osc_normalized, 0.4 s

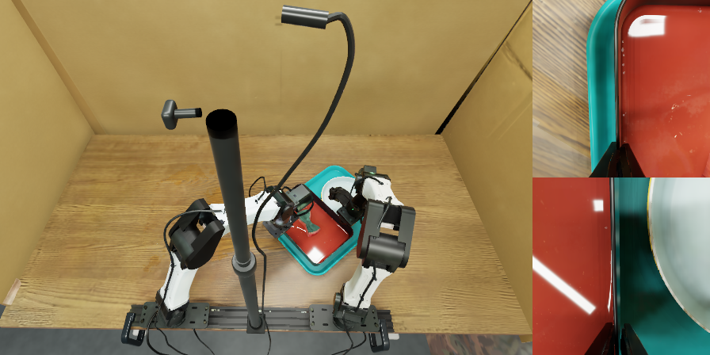R 300 -281 70, 2 21 -98, 64 -76 -15, 3. L 273 -65 81, 22 -1 -98, 64 -75 15, 2. Camera -163 -40 994, 57 2 -82, 2 -100 -2

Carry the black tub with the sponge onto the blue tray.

[-0.002, -0.001, -0.001, 0.000, 0.000, 0.000, 1.00, -0.002, -0.001, -0.002, 0.000, 0.000, 0.000, 1.00]
